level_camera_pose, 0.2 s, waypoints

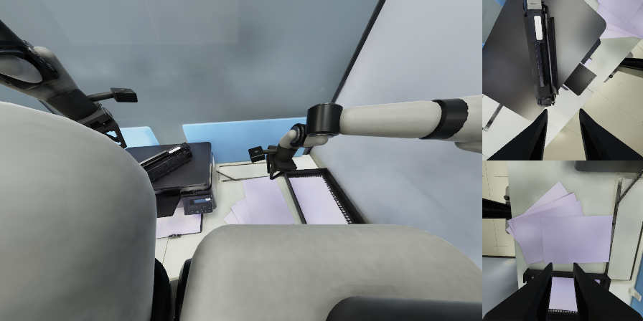R 111 384 302, -23 97 -4, -15 1 99, 26. L -331 230 292, 13 98 12, 70 0 -72, 40. Base. Camera 692, 0 72 69, 100 0 0
R528596325477597496485501599026 L417558323513598512570500428040 B500500500

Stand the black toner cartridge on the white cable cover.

R528596325477597496485501599025 L417557323513598513570500429039 B510501499
